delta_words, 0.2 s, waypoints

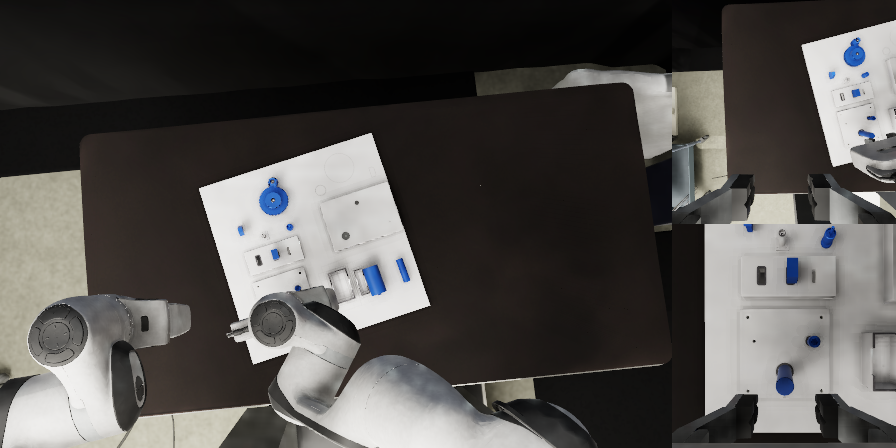R -93 1200 -54, 0 100 0, 95 0 31, 40. L -323 994 -54, -2 100 1, 100 2 7, 37. Camera 1285, 0 99 10, 100 0 0

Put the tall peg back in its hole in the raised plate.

R left 3 down 33 away 4 tipaway 0 open 2 L right 0 close 1
